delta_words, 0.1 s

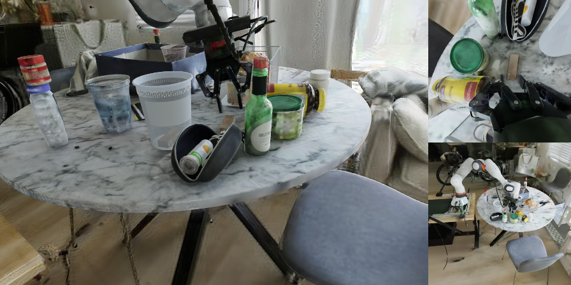R 28 224 613, 14 92 -36, -98 19 11, 42. Camera 262, -3 46 89, 100 6 0

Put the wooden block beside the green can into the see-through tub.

R left 2 up 8 away 1 cw 2 tipleft 1 close 1
